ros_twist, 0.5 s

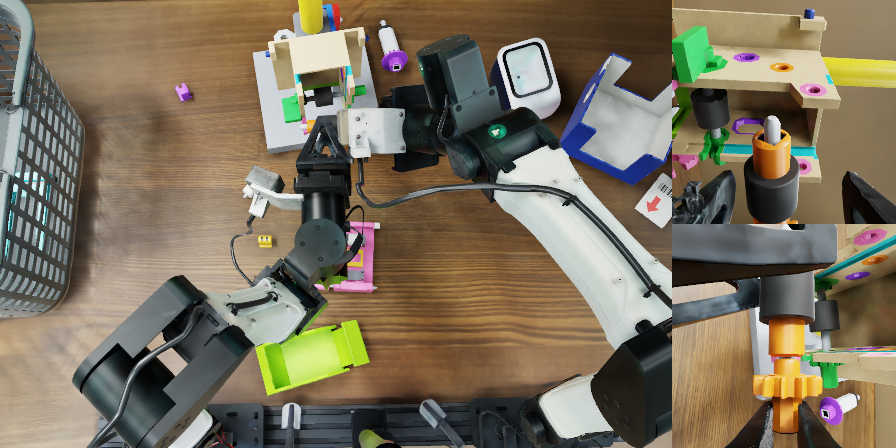R 394 -20 210, 45 50 -74, 84 5 55, 13. L 378 52 210, 100 0 3, -3 5 100, 53. Camera 44 41 903, 29 0 -96, -2 -100 0

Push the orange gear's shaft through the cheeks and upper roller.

right_twist: {linear: {x: 0.000, y: 0.000, z: 0.000}, angular: {x: 0.00, y: 0.00, z: 0.00}}
right_gripper: {position: 0.000}
left_twist: {linear: {x: 0.011, y: 0.000, z: 0.001}, angular: {x: 0.00, y: 0.00, z: 0.00}}
left_gripper: {position: 0.054}
